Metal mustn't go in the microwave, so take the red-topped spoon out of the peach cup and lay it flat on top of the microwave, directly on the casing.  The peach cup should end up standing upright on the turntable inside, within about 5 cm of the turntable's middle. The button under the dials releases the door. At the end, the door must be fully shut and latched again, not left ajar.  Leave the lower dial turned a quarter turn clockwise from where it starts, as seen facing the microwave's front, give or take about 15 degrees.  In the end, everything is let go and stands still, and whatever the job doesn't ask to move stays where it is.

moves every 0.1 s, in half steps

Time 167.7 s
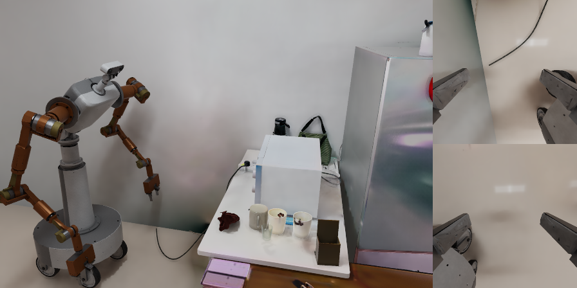C520 R330838654511599496467500406084e252722677 L385837873510599498467502406083e317711899

B505500498
R497502497 L502500510 B510500501
R497502497 L502500510 B515500502
L498502507 B518500503
L498502507 B519500503
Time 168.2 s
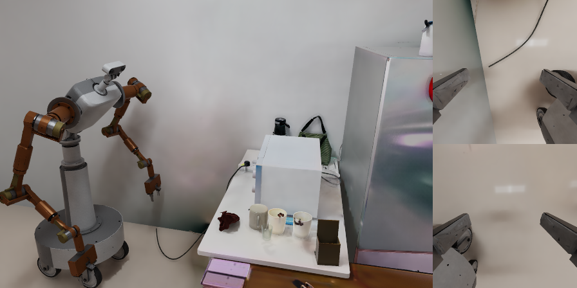C520 R333838653511599496467500406084e255722676 L388837872510599498467502406083e320711898

L500500506 B519500503
B519500503
B519500503
B519500504
B519500504
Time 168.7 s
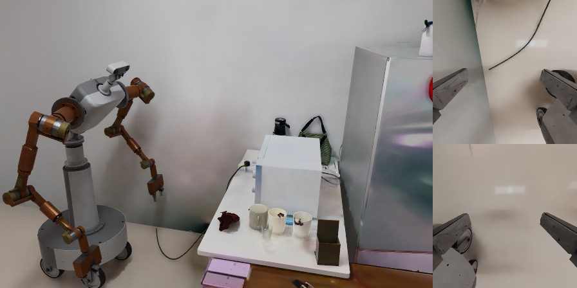C520 R340838651511599496467500405084e262722674 L393837871510599498468502405083e325711896

B519500504
B519500504
B519500503
B519500503
B519500503
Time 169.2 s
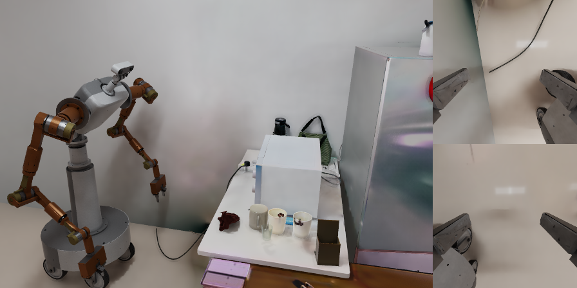C520 R347838649511599496468500405084e269722671 L398837870510599498468502405083e329711894

B520501504
B520501504
B520501504
B519501504
B519501504
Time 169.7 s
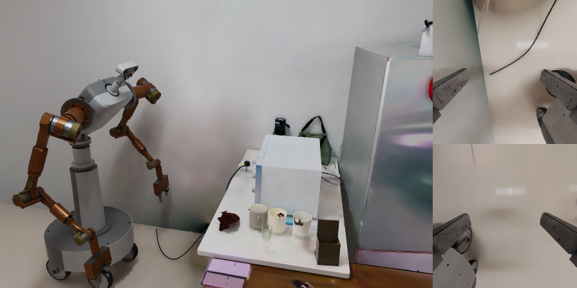C520 R354838648511599497469500405084e276722669 L404837869510599498469502405083e334711893

B519501504
B519501504
B519501503
B519500503
B519500503
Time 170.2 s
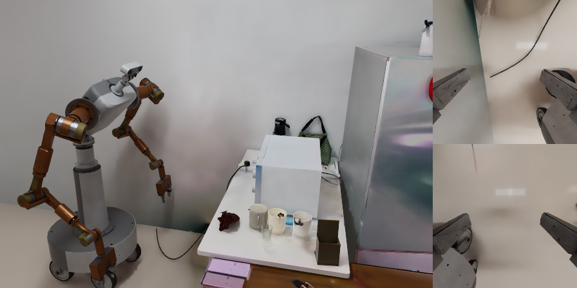C520 R361838646511599497470500405084e282722667 L409837868510599498470502405083e339711891

B519500504
B519501504
B519501504
B519501504
B519501504
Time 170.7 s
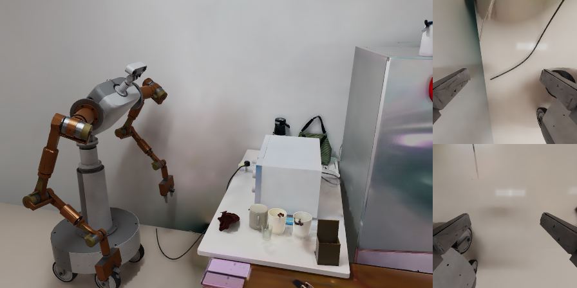C520 R368838645511599497471500404084e289722665 L414837867510599499471502404083e344711890

B519501504
B519501503
B520501503
B520501503
B520501504
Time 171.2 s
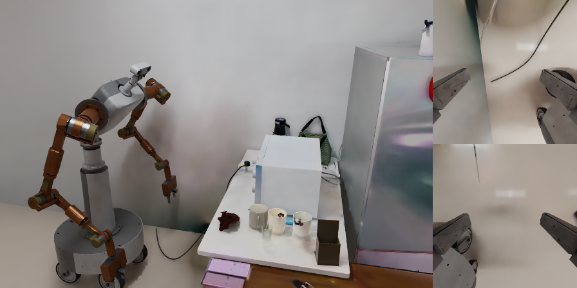C520 R375838644511599497471500404084e296722663 L419837866510599499472502404083e349711888

B519501504
B519500504
B519500504
B519500504
B519501503
